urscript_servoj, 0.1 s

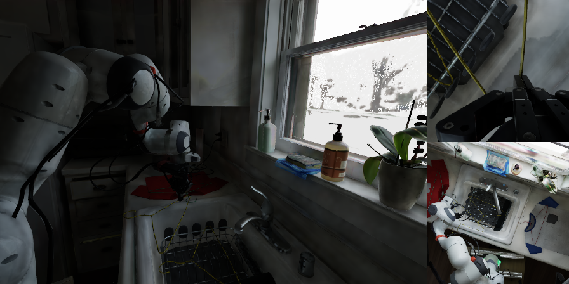R joints 13 27 23 -109 -18 131 26, 506 348 65, -1 -6 -100, -37 93 -5, 4. Camera 130 -426 517, 56 80 -22, 82 -57 3
servoj([0.2334, 0.4706, 0.4084, -1.9084, -0.3090, 2.2797, 0.4592])
rq_move(243)

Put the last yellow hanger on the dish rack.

servoj([0.1268, 0.3778, 0.4002, -2.0479, -0.3806, 2.3210, 0.1499])
rq_move(254)
